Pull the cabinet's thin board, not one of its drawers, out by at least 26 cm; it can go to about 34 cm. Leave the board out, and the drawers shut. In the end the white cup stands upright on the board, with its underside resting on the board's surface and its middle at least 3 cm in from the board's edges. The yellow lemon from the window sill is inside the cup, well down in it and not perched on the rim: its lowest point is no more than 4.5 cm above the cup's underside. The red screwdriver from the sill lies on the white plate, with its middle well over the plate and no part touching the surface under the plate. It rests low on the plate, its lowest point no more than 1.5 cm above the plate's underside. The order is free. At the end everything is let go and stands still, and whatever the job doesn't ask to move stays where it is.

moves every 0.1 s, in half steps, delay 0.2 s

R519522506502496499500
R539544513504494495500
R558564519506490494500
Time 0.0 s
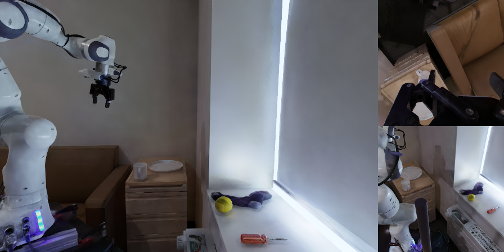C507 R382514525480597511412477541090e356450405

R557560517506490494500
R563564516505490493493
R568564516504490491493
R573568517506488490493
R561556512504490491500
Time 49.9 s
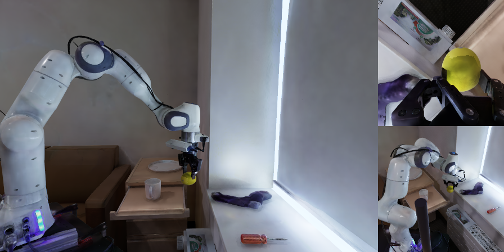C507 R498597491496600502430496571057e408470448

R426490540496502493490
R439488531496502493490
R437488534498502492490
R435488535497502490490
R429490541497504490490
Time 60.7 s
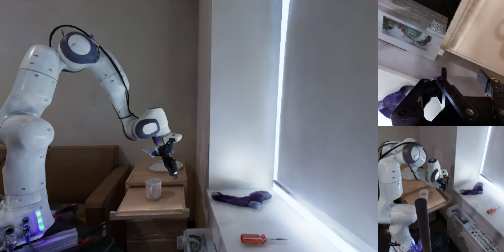C507 R483599495526596505457506590057e392462449

R535488434503506489500
R540490426505508488500
R530492438502504492500
R534494436501506490500
R537496437503506489500
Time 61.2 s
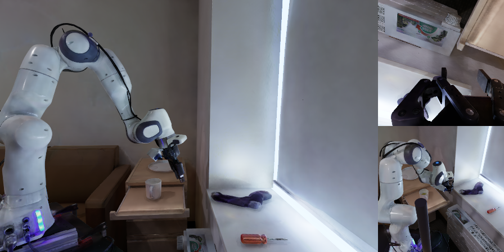C507 R492599483531595505464507593057e395462446

R544496433505508488500
R534500445504506491500
R537504442504506491500
R539504442504508491500
R546506439503510489500
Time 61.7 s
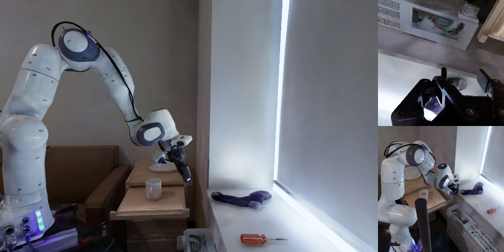C507 R501597469537593505470507595057e399462442

R536506453504508491500
R542506452504508491500
R549504451504508491500
R557502442505510488500
R550502453503508489500
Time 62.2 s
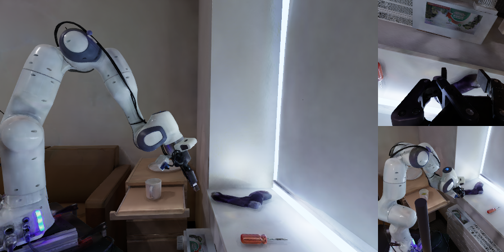C507 R508598458541591504476507597057e403463439

R551504452503508489500
R553506451503508489500
R559504445505510488500
R550504457504508491500
R554504453504508491500
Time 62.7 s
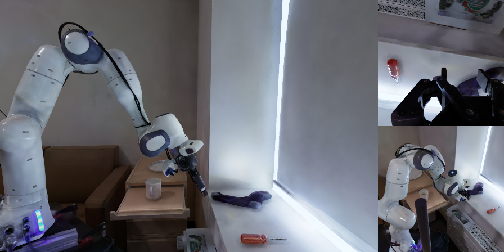C507 R517597447547588502482507598057e409466435

R556504452505508488500
R564502445507510487500
R550504457503508489500
R552504454503508489500
R556504452503508489500
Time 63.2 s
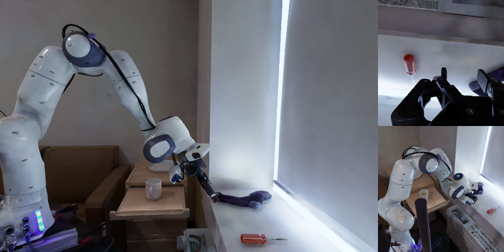C507 R526597435552586501490505599057e415469430

R563504448505508488500
R552504458506506490500
R557504454505506488500
R559504450505506488500
R561502449504506486500
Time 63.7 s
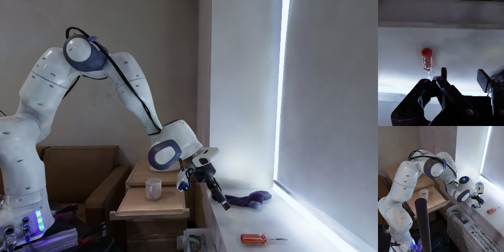C507 R535598423556583499497504600057e420472425

R553502460503504489500
R550502466501504490500
R544502476502502492500
R541502483502500492500
R538502486502500492500
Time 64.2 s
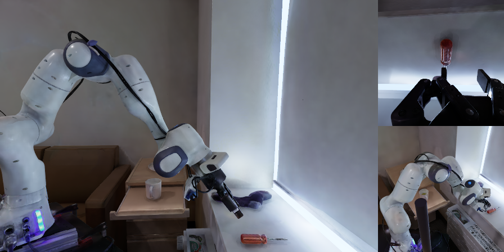C507 R544598411560580496504502600057e425477419

R532502487502500492500
R527502492501500493500
R523502497502498495500
R522502499502498495500
R522500499502498495500
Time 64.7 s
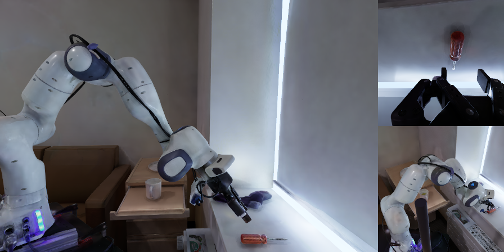C507 R548598406561579495507501600057e427479416

R521500498502498495500
R517500502502498495500
R514500509
R511502512500496496500
R510500515500496496500
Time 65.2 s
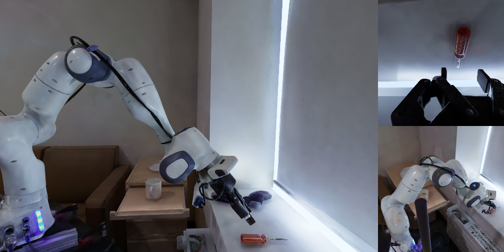C507 R550598403562578494508501600057e428481415

R509500516501496497500
R509500516
R508500514
R505502509
R504502503
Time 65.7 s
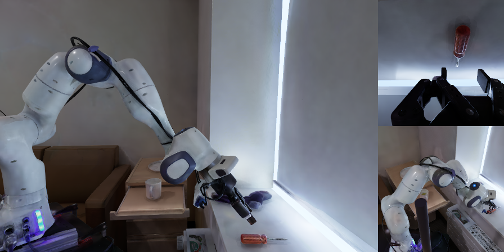C507 R551598405563577495506501600057e429481415

hold
hold
hold
hold
hold
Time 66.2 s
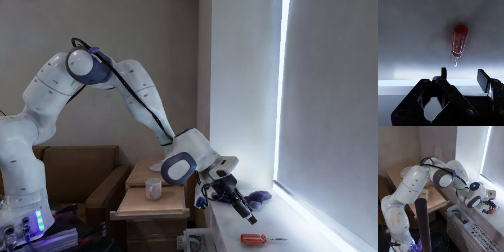C507 R552598405564577496507500600057e429482415

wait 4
R497530499
R499554498
R499574498
R504564498
R508558498
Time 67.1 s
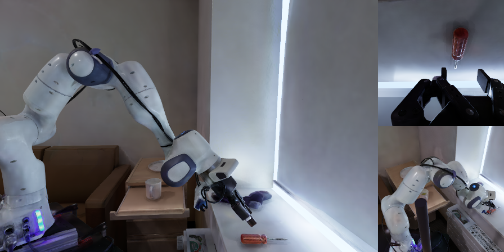C507 R551603405563578496507500600057e431484415

R511546499
R511538499
R510532497
R508526498
R507524496
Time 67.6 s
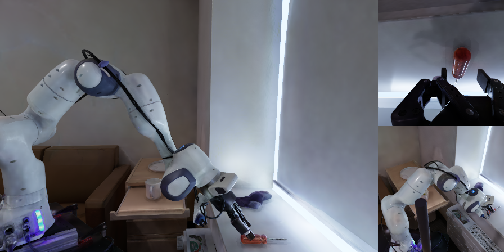C507 R551612405563578496507500600057e435490415

R507520496
R506520499
R506520499
R506516499
R506512499
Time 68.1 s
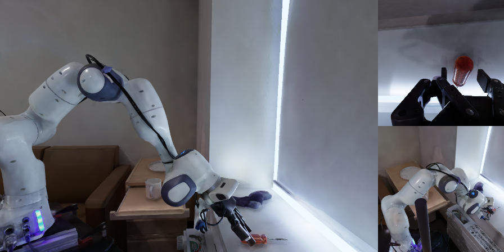C507 R551616405563578496507500600057e436494414

R505506497
R504502498
hold
hold
hold
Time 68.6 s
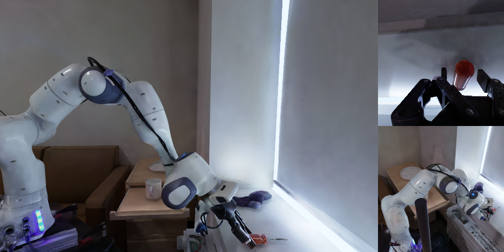C507 R551618405563578496507500600057e437495414

hold
hold
hold
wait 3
R500500500500500500460
R500500500500500500460
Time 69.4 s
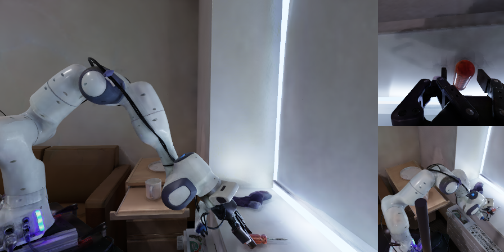C507 R552618405563577496507500600057e437496414

R500500500500500500460
R500500500500500500460
R500500500500500500472
R500500500500500500472
R500500500500500500472
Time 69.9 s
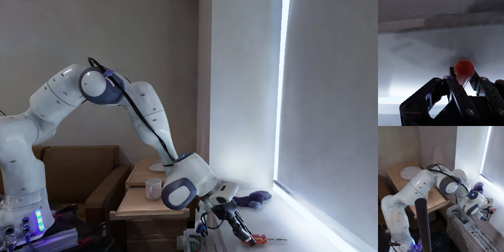C507 R552618405564577496507500600029e437495414

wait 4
R495452507499494498490
R489404513500488500490
R467370536500480500490
R441350555499474503490
R413382565497476506490
R393422576496478509490
R386458580497480511490
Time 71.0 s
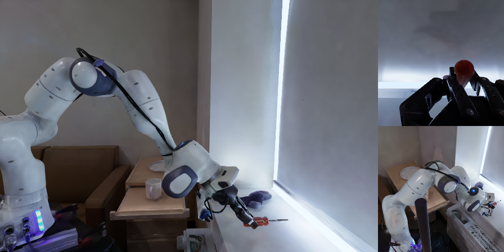C507 R553603410567574502499499600029e433487411

R404484563497484511490
R411492562498486508490
R416492559496486505490
R412490568496486502490
R422490558496488502490
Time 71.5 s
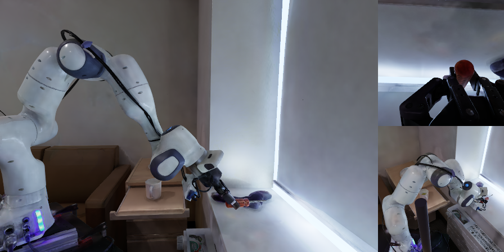C507 R541596423564576508489499599029e424476413

R419486557496488502490
R418484555496488502490
R413484558496488502490
R424484545497490504490
R422484549496490505490
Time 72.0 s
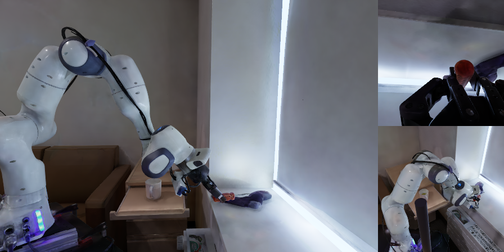C507 R530597437564576515479499598029e421473417

R421484552496490502490
R416482559496490502490
R424484545496492502490
R423486546496494502490
R423484546496492502490
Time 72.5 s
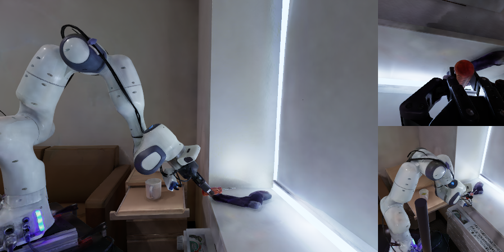C507 R521597449562576519472498596029e418470422

R418484554496492500490
R427484542496494502490
R426484544496492502490
R428484548496492502490
R424484552496492500490
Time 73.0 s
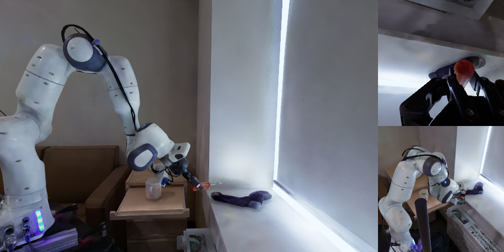C507 R511597461561576523466498594029e415468427

R434486542496494500490
R431486549496492502490
R432486550496492502490
R430486556496490500490
R440484544497492499490
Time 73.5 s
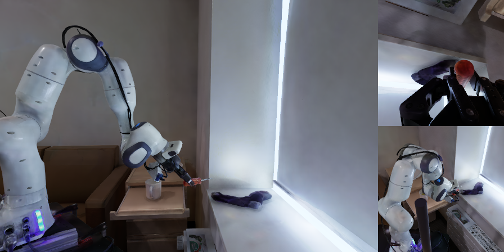C507 R502597473559576527460499592029e412467433

R438486549498492501490
R437488552498492501490
R436488557498492501490
R443486546497492499490
R443488551497492499490
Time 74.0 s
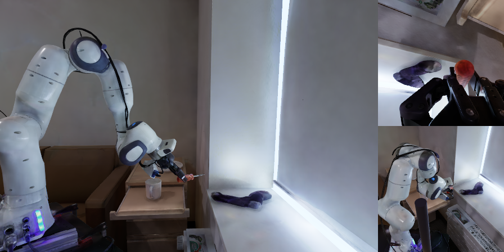C507 R494597486557576531454499589029e409467439

R445490554497492499490
R443492563496490500490
R452492551497492499490
R456494558498492501490
R461496562498492501490
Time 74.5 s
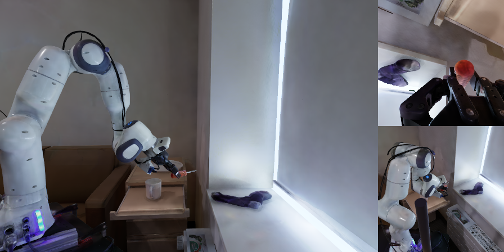C507 R485598499555576534448499585029e405467444

R461498571497490499490
R468502558498492501490
R467508565496490502490
R469512569496490502490
R468514576496490502490
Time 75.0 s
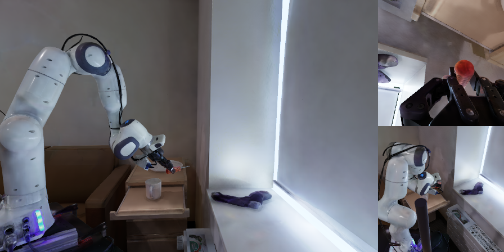C507 R478597512553576539442499581029e402467450

R473512564496492502490
R473512569496492502490
R475514572496490502490
R475512580496490502490
R481512565496492502490e476514540
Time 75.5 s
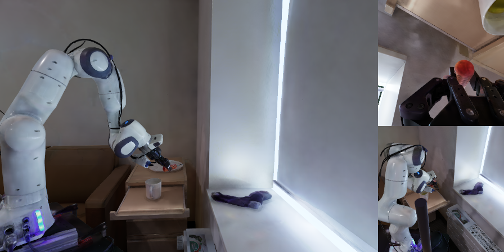C507 R472598526550576542436499577029e400470456

R481512567496492502490
R482512571496492500490
R478512582498492501490
R482510569499494503490
R484512572499494503490
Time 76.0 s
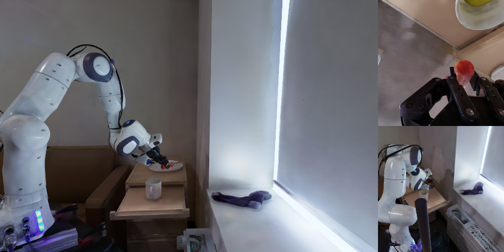C507 R467600540546576545430500571029e397473462

R487514573498494501490
R487514582498492501490
R490512569497494499490
R488512575497492499490
R489512576496490500490
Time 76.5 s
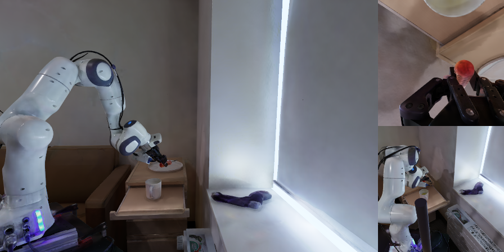C507 R463602556542576549425499567029e395478469

R487512586496490500490
R492508570496492500490
R491508575497492499490
R488510579497490499490
R487512589497490499490
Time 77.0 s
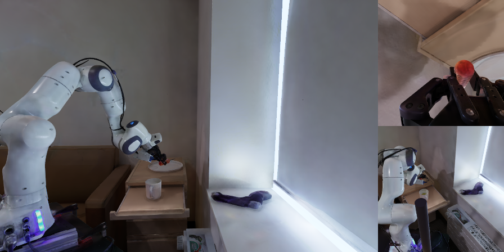C507 R460603569539576551421499562029e392483475

R490510574497492499490
R490510578497492499490
R488510584497490499490
R487510593497488499490
R490506578499490498490
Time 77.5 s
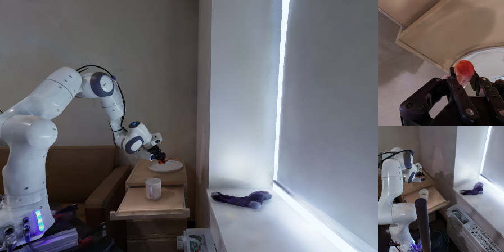C507 R456605583536577553418499557029e390489480

R490508583499490498490
R489510585498490496490
R485510594496488497490
R487506582498490496490
R486510587499488498490
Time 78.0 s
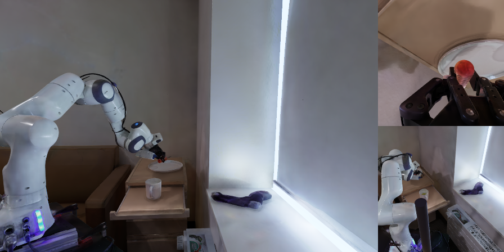C507 R453608599532577556414499551029e388498486

R487516589499488498490
R489522597499486498490
R493516583498488496490
R494534578497490495490
R498548572497492495490
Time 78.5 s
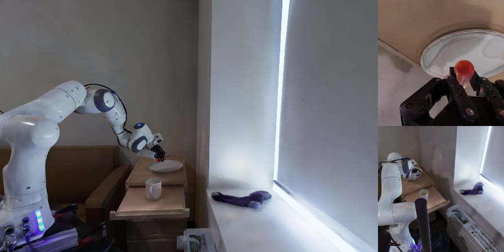C507 R450610611527577558411497546029e387508490

R496556568497492495490
R497554565500494496490
R497536549500496496490
R497528540
R497522533
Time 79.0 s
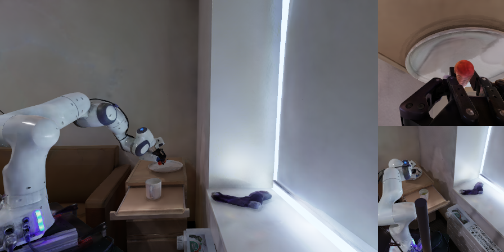C507 R449620621525577558409498542029e388523493

R496518527
R497516524
R495516521
R494512519
R495510516
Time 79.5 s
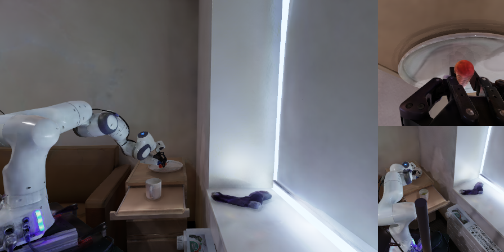C507 R450625624525577559409498541029e388534493

R494508514
R496506514
R495506512
R495502512
R494502510
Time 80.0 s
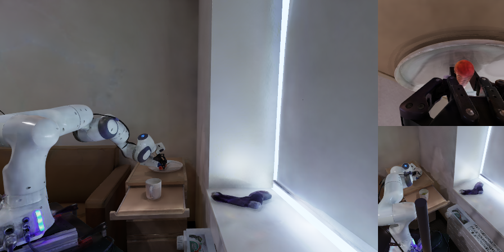C507 R450629625525576559409498541029e388539492

R495500507
R494500506
R494500506
R494500506
R494500506
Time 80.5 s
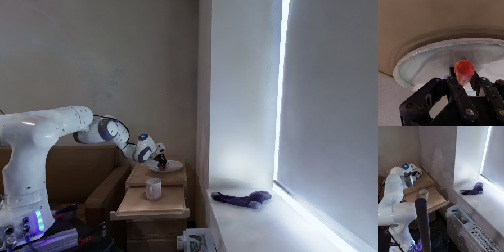C507 R450629626526576560409498541029e389541492

R493502504
R493502504
R494502501
R496500500
hold
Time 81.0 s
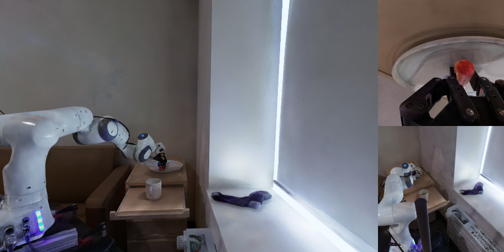C507 R450629626526577558409500541029e388542492

hold
hold
hold
R501500497500500500517
R501500497500500500517
R501500497500500500517
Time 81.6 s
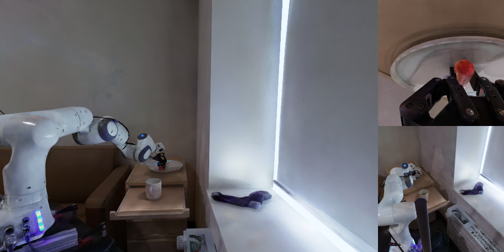C507 R449629626526577558409500541029e388542492

R501500497500500500512
hold
hold
hold
hold
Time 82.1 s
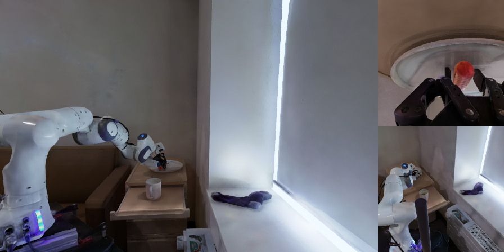C507 R449629626526577558409500541045e388541492

R501496502
R501496502
hold
R494464489500500500515
R489430476500500500515
R482402462498500501530
R472386452495498503519
R467380443493498504530
R465382435493498504518
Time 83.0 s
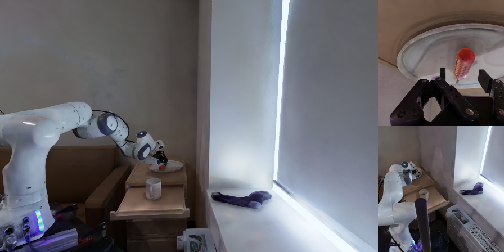C507 R450621626528575560409500542066e387532493

R471422443493498504515
R479460452495500503500
R486492466
R495508478
R498512488
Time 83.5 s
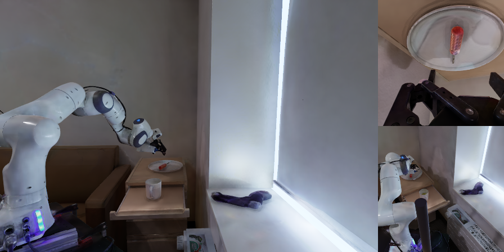C507 R446602619526576559409500541090e385508491

R501506493
hold
R501496502
R499494503
R499496503
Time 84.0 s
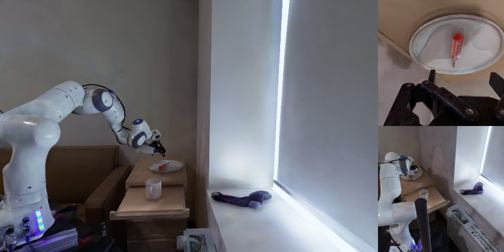C507 R445604617526577558409500541090e384507490

R499496503
hold
hold
hold
hold
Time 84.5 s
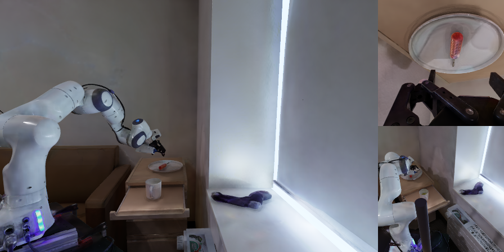C507 R445604617526577559409500541090e384506490

hold
hold
hold
hold
hold
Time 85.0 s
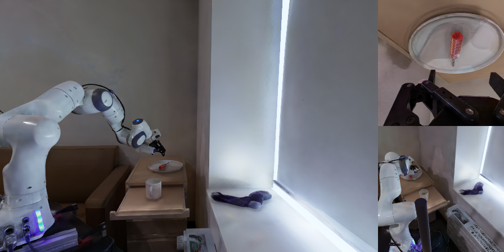C507 R445604617526577559409500541090e384506490

hold
hold
hold
hold
hold
